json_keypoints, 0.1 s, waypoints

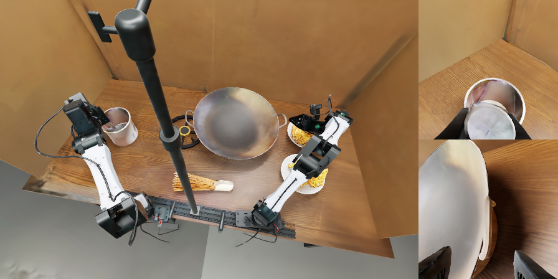R 436 -420 190, 59 64 -50, 21 -71 -67, 48. L 296 443 376, 75 51 -42, 60 -79 12, 24. Camera -164 -45 984, 51 3 -86, 6 -100 0
{"right": {"points": [365.7, -496.6, 249.3, 428.9, -395.6, 212.6, 443.1, -443.7, 167.1]}, "left": {"points": [206.0, 381.8, 425.4, 309.5, 425.6, 378.1, 283.3, 460.1, 373.0]}}

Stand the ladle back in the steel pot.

{"right": {"points": [366.1, -497.3, 248.4, 428.7, -395.8, 212.0, 443.4, -443.7, 166.6]}, "left": {"points": [201.1, 378.0, 410.0, 298.1, 429.7, 360.7, 286.3, 445.7, 358.3]}}
